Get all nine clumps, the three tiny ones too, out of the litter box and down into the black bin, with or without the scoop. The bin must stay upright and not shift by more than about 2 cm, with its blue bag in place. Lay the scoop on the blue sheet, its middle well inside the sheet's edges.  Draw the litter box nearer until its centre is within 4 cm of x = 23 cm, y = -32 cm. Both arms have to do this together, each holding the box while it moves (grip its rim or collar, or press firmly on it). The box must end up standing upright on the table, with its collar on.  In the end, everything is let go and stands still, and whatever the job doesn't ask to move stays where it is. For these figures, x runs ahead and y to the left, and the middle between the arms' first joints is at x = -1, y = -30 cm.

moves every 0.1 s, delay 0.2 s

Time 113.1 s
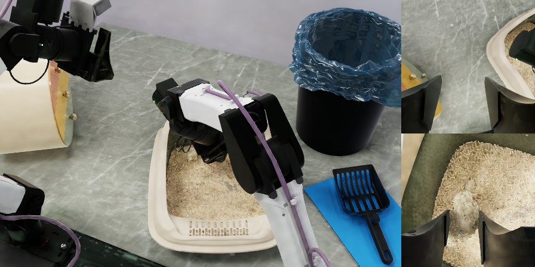C546 R513708441555574539538519410040 L452659451549560563580498440060

R539395475503488489490
R547402479503488484490
R553406484503488481490
R559408489504488479490
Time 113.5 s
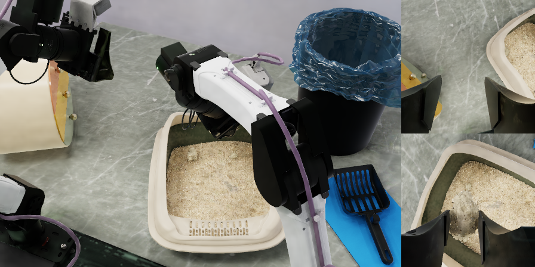C546 R519678433553571547550519415040 L452659451549560563580498440060

R561408492504487478490
R563406499506487478490
R564405504507486478490
R566408515508486479490
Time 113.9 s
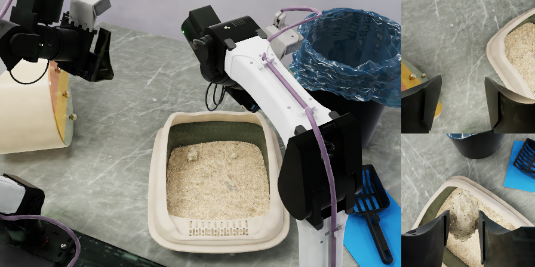C546 R536656430558561554562510422040 L452659451549560563580498440060

R567411524508486480490
R568420541508487482490
R566431554508486485490
R560464573505486489490
